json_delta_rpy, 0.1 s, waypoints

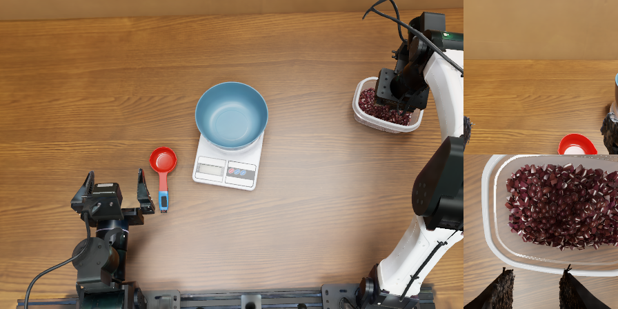R 415 -317 127, 12 2 -99, -27 -96 -6, 29. L 245 256 187, 99 2 -11, 2 -100 -1, 94. Camera 26 31 913, 33 0 -94, -3 -100 -1

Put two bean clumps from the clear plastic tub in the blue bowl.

{"right": {"position": {"x": 14.8, "y": -8.6, "z": -2.2}, "rotation": {"roll": -0.9, "pitch": 3.6, "yaw": -1.6}, "grip": 0.31}, "left": {"position": {"x": 0.0, "y": 0.0, "z": 0.1}}}
